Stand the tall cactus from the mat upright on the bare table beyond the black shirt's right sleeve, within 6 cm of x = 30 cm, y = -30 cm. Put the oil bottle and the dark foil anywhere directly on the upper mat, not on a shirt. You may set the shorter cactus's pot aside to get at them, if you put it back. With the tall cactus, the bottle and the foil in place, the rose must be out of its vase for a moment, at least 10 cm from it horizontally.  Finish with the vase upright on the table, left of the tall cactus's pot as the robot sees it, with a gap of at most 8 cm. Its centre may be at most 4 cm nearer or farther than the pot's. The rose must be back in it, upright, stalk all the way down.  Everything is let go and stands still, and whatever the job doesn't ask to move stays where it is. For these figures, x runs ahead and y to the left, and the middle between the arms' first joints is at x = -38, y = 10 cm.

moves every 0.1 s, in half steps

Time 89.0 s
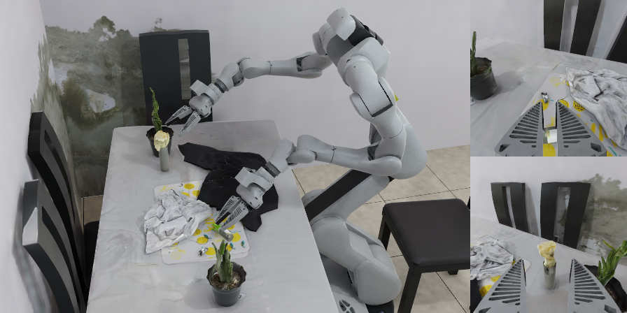C535 R438786699431547445438500578091e583748752 L490810582433562459446497584026e629758599

done
